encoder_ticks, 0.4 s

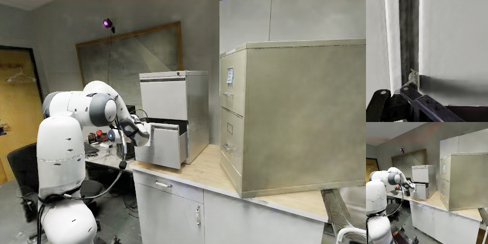R joints -9 8 34 -119 -131 151 45, 678 261 272, 96 6 -28, -28 -4 -96, 88. Camera -173 -551 640, 81 54 -24, 54 -84 -5
1944,2135,2431,700,555,3767,2556,88

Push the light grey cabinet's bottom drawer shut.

1949,2210,2427,771,552,3759,2525,88
